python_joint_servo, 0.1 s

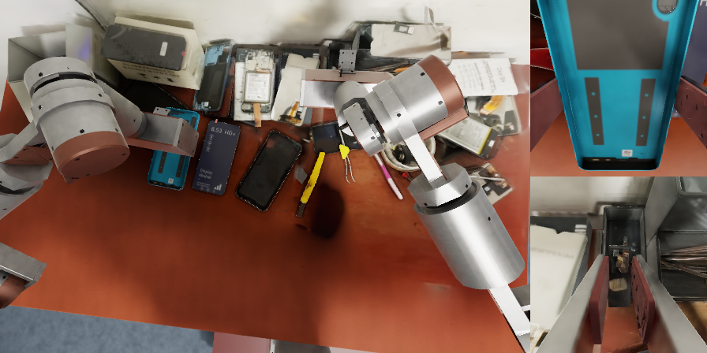R joints 154 -107 -126 -44 3 74 38, 684 -14 79, 61 1 -79, 1 -100 0, 14. L joints -131 -72 145 -98 -44 106 -52, 509 310 84, 0 1 -100, -11 -99 -1, 76. Camera 399 61 661, 11 9 -99, 9 -99 -8
right.servo_j([2.681, -1.860, -2.207, -0.769, 0.059, 1.297, 0.670])
right.gripper.move(0.014)
left.servo_j([-2.280, -1.249, 2.532, -1.708, -0.774, 1.854, -0.899])
left.gripper.move(0.076)

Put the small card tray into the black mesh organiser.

right.servo_j([2.688, -1.864, -2.206, -0.760, 0.058, 1.293, 0.673])
right.gripper.move(0.009)
left.gripper.move(0.071)
